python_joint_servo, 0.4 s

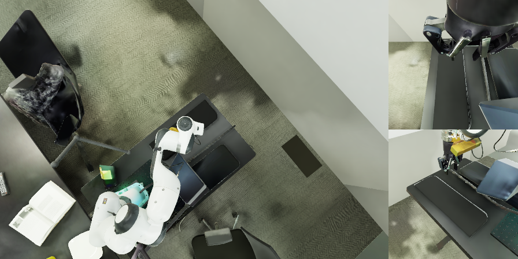R joints -48 -39 -115 -111 -44 124 38, 610 107 186, 4 -1 -100, -2 -100 1, 56. Camera 532 -32 1442, 9 10 -99, 79 -62 1
arm.servo_j([-0.833, -0.681, -2.009, -1.935, -0.773, 2.163, 0.667])
arm.gripper.move(0.056)

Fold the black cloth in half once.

arm.servo_j([-0.848, -0.685, -2.001, -1.939, -0.736, 2.139, 0.620])
